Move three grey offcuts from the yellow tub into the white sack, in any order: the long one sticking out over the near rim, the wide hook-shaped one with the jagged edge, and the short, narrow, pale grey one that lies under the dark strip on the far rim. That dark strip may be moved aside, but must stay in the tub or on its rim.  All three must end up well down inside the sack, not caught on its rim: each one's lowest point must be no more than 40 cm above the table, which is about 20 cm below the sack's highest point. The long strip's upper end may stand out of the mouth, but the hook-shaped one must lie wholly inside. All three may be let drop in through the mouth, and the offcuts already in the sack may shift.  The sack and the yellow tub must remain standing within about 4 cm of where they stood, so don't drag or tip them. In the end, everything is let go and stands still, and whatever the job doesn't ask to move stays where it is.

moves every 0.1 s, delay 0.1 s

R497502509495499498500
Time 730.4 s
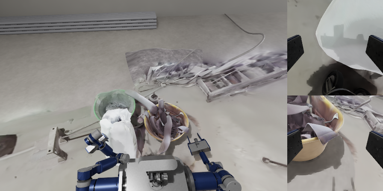C550 R608792372496541591595473516087e628772236 L410777348500596529572480566087e448761316

R494502517491499497500
R489502529486498495489 L502500501
R486505538482498494489
R485503544480498493487
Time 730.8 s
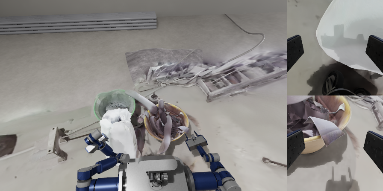C550 R602797385499564577591469528074e622780267 L411777348500596529572480566087e448761316

R484504546478497493490
R484503547479497493488
R484504547479497492490
R483504546478497492488
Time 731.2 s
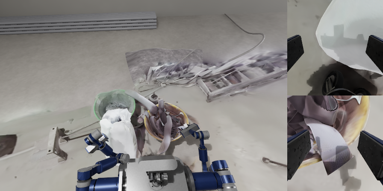C550 R595801402505584554585468542061e612776305 L411777348500596529572480566087e448761316

R483503545478498493490
R487507542482498494491
R490513539485498495493
R496517532492500497500
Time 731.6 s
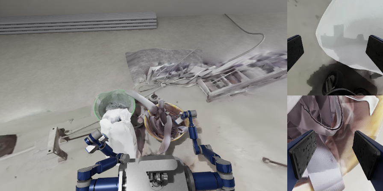C550 R589806419514595527580473554047e601760332 L411777348500596529572480566087e448761316

R501522524
R502519516
R502513511
R501506506
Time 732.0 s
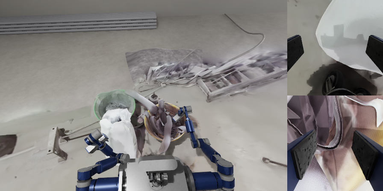C550 R589813427515595526579472555046e597752339 L411777348500596529572480566087e448761316

R500501502
hold
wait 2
R502508505500500502500
R504516508
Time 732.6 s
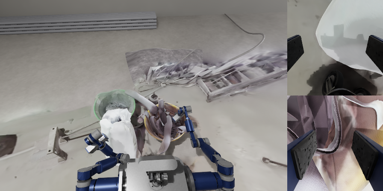C550 R590816428514596526579473555046e597750340 L411777348500596529572480566087e448761316

R504521510501500501500
R504525511
R503523508
R503518506
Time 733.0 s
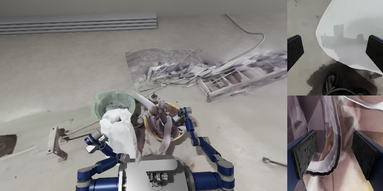C550 R591825432513595527579474555046e597748341 L411777348500596529572480566087e448761316

R502513505
R501510504
R500505502501500501460
R500501500501500501460
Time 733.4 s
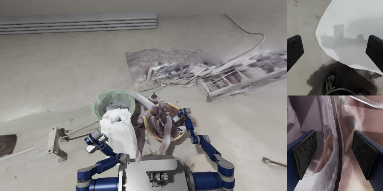C550 R591829434513595528579473555022e597745343 L411777348500596529572480566087e448761316

R500500500500500500478
R500501500500500500492
R500500500500500500492
R500500500500500500492
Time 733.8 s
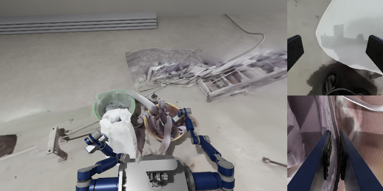C550 R592828434513595528579473554009e597747342 L411777348500596529572480566087e448761316

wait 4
R500498504502495498492
R499496508505491497492
R499494511507488495492
R499493513508486494492
R498493513508485494492
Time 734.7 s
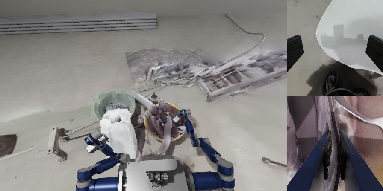C550 R591827439513591541563461567009e599753338 L411777348500596529572480566087e448761316

R498493513508485494492
R498492514509486495492
R499491514509486495492
R500492513508485494492
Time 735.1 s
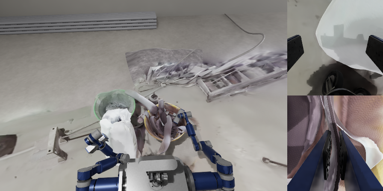C550 R590823444509584553546449573009e604757334 L411777348500596529572480566087e448761316

R499492513508485494492
R499492513508486494492
R498492513508486494492
R501489504501489490492
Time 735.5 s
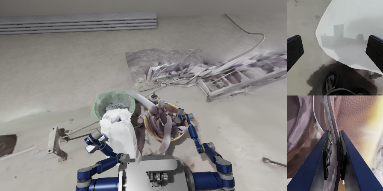C550 R589820450503576564523437574009e608759332 L411777348500596529572480566087e448761316

R505487494495492486492
R505485492493493485492
R506485492492494485492
R510478490492499493492
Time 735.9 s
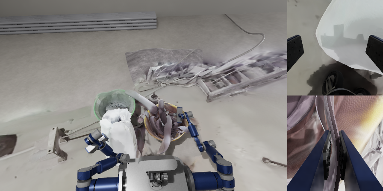C550 R592814445514581556500443582009e610755336 L411777348500596529572480566087e448761316

R514473487491504501492
R515467486491509509492
R515462485492513516492
R499453483496509519492
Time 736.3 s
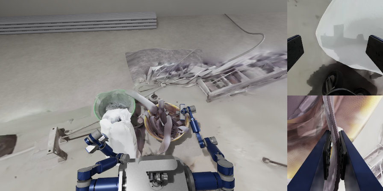C550 R597801440510589544516455588009e612750339 L411777348500596529572480566087e448761316

R484446482499505520492
R474447481500503520492
R469447482502502519492
R462452483502502518492
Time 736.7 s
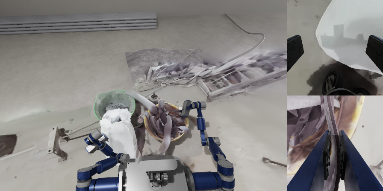C550 R588778431485589543534464587009e614748341 L411777348500596529572480566087e448761316

R456457484501501517492
R450463486501501515492
R446467487501501514492
R444468487501500514492
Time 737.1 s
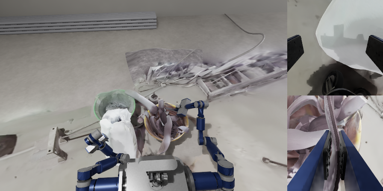C550 R567762424466583543543473586009e606748342 L411777348500596529572480566087e448761316

R444469488501501514492
R444469488501501514492
R444469487501501513492
R443469487501501513492
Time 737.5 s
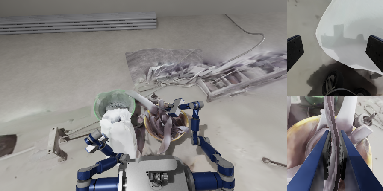C550 R540747417449573545550483585009e592747341 L411777348500596529572480566087e448761316

R444469488501501514492
R444469488501501514492
R444469487501500514492
R444469486501500514492
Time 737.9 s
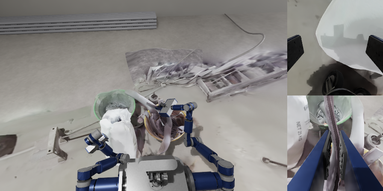C550 R516733411435560546554493584009e578746337 L411777348500596529572480566087e448761316

R444469487501501514492
R442471489501501513492
R441473490501501513492
R440479493500501513492
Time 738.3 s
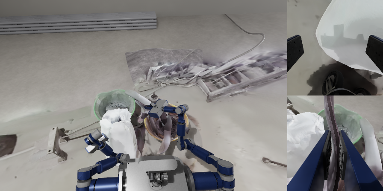C550 R491721405425546548556504583009e564744331 L411777348500596529572480566087e448761316

R440485496500501512492
R441492501500500510492
R442497504500500508492
R444504507500501507492
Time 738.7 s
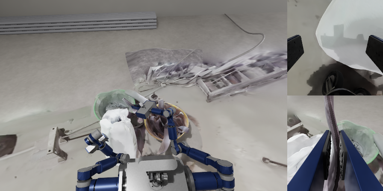C550 R469719405421536549555510583009e555742325 L411777348500596529572480566087e448761316

R444508509500501507492
R445511511501500506492
R446513512500500505492
R452511510500500505492
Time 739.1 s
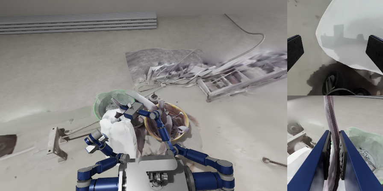C550 R444725409418530549555515582009e548736322 L411777348500596529572480566087e448761316

R458508509500500505492
R470506507499501503492
R480504504500500502492
R490500502
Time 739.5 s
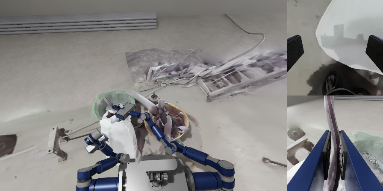C550 R430728411417525549554517583009e545727323 L411777348500596529572480566087e448761316

R498499501
hold
hold
hold
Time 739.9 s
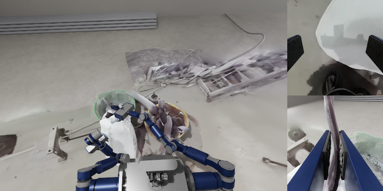C550 R430728411416525549553517583009e544725323 L411777348500596529572480566087e448761316

R500499500500501500540
R500499500500501500540
R500500500500500500528
R500500500500500500507
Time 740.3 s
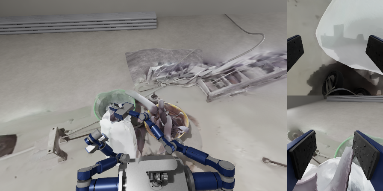C550 R430727411417524549554518582053e544725323 L411777348500596529572480566087e448761316

hold
hold
hold
hold
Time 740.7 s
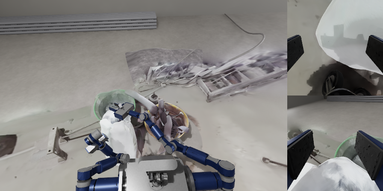C550 R430727411417525549554518582055e544725323 L411777348500596529572480566087e448761316

hold
hold
hold
hold
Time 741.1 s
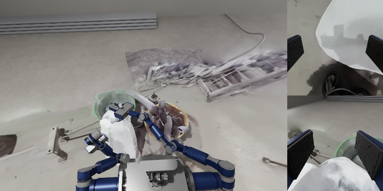C550 R430727411417525549554518582055e544726323 L411777348500596529572480566087e448761316

hold
R511498496501499498500
R523495492502498495500
R538493487505497492500
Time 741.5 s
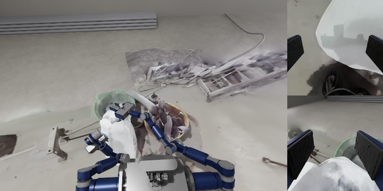C550 R434725410417526549553515583055e546730323 L411777348500596529572480566087e448761316

R549491483506496490500
R555492482506496488500
R557491482507495488500
R558496482507492486500
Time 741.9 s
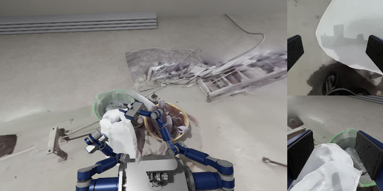C550 R458721403418535546548497587055e554740325 L411777348500596529572480566087e448761316

R559502482507490485500
R555511484507485483500
R552520487506482482500
R546526491504481483507
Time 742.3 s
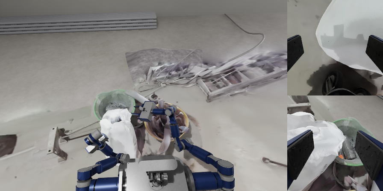C550 R484727396421553530520476595057e569742335 L411777348500596529572480566087e448761316

R539531492503480483507
R535533493503480483506
R534533494503480483500
R534534494502479483505
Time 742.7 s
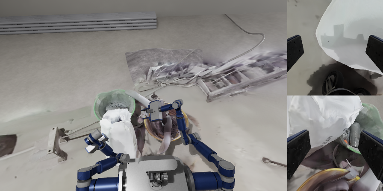C550 R500742394431571509482470594067e580736343 L411777348500596529572480566087e448761316

R533534494502479483500
R534533494502480483500
R534533494502480483500
R534533494503479483507
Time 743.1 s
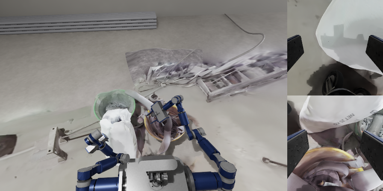C550 R515757391451587493446475580071e586729348 L411777348500596529572480566087e448761316

R534534494503479483507
R534534494502480483505
R534533494502480483500
R534533495503479483505
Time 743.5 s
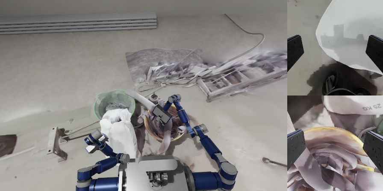C550 R528770389474596487421487560078e588725349 L411777348500596529572480566087e448761316

R534533495503479483500
R533534494502480484505
R532536494502481485500
R527537496502485488500
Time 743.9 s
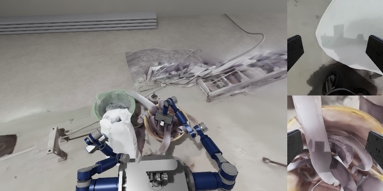C550 R542784388502599488406506532086e590726349 L411777348500596529572480566087e448761316

R523538496501489490500
R519537496501492492500
R516535497501493495500
R512526498501495496500
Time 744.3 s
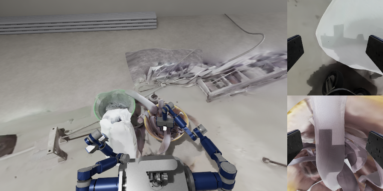C550 R552802386516598492403517518086e592733347 L411777348500596529572480566087e448761316

R509519498500497497500
R504510499
R501502499
hold
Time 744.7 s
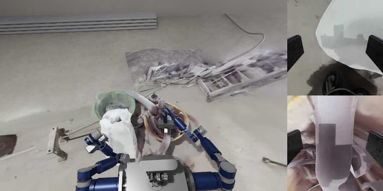C550 R553805386518598493403519516086e593736346 L411777348500596529572480566087e448761316

hold
R502512499
R504524498501500500500
R506529498
R506529498
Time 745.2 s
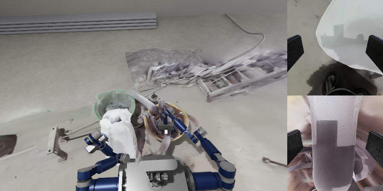C550 R554813386518598494403519517086e594739344 L411777348500596529572480566087e448761316

R504522498
R503516498
R501508499500499499460
R500502500500499499460
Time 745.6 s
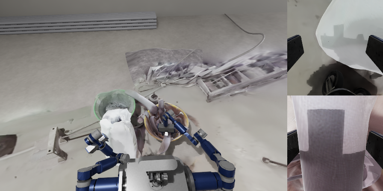C550 R556821385519598494403520516069e594742343 L411777348500596529572480566087e448761316

R500500500500500500460
R500500500500500500460
R500500500500500500460
hold
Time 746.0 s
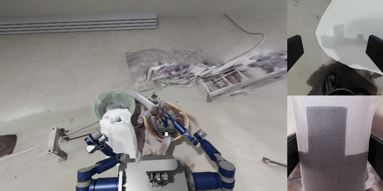C550 R556820385519598493403520516069e594741344 L411777348500596529572480566087e448761316

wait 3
R500488503
R500476507
R498466511500501502490
R497460511499502503490
R494455511497509509490
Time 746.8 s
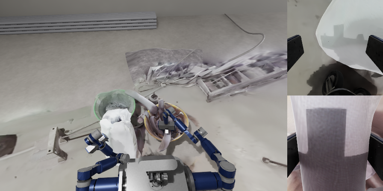C550 R556808389517598493403518518069e595737346 L411777348500596529572480566087e448761316

R491452510496515515490
R490452509495517518490
R489452509494518519490
R488452509494518519490
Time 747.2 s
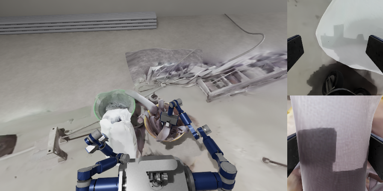C550 R551787393489598483409497541069e598730349 L411777348500596529572480566087e448761316

R487452508495518519490
R484450508495518520490
R482449508494518520490
R478447508494518519490
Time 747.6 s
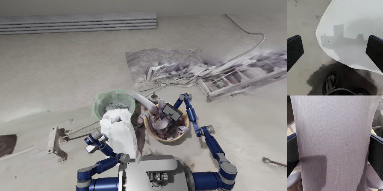C550 R542763396452586482432477570069e601727350 L411777348500596529572480566087e448761316

R474445508495518519490
R470446506495517519490
R468447505495516518490
R465448505496515517490
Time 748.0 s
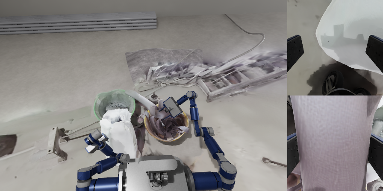C550 R531742399430571490457470585069e597728350 L411777348500596529572480566087e448761316

R464449505496514516490
R463449504496514516490
R463449504496514516490
R463448504496514515490
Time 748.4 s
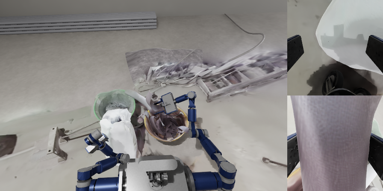C550 R512717401413550505489471595069e586730348 L411777348500596529572480566087e448761316

R463449504496514515490
R463449504497514516490
R464449504497514516490
R462450504496514515490
